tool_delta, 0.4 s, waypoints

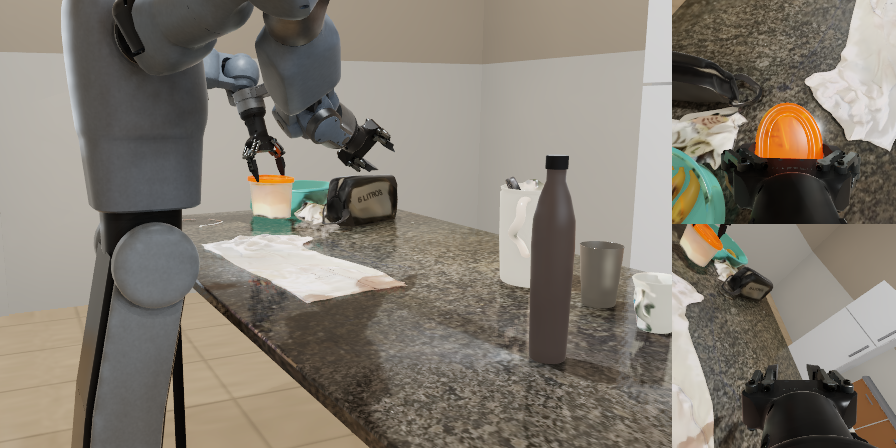R 90 102 1326, 47 34 81, 67 -74 -8, 44. L -171 196 1812, 26 94 -20, -60 0 -80, 97. Camera 331, 0 17 99, 100 0 0

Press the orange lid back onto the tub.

R500500500500500500501 L404486470511501473481
